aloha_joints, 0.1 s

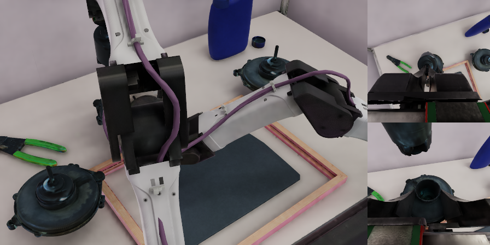R joints 56 156 121 29 69 5, 480 129 91, 97 -23 -3, -23 -97 -1, 72. L joints -18 119 135 -53 0 0, 514 149 291, 73 -23 -64, -30 -96 0, 8. Camera -191 418 705, 62 -39 -68, -53 -85 0
[-0.314, 2.079, 2.349, -0.924, 0.008, -0.008, 0.09, 0.979, 2.727, 2.120, 0.510, 1.203, 0.095, 0.81]

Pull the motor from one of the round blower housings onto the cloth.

[-0.314, 2.079, 2.349, -0.924, 0.008, -0.008, 0.00, 0.889, 2.615, 1.938, 0.598, 1.123, 0.080, 0.65]
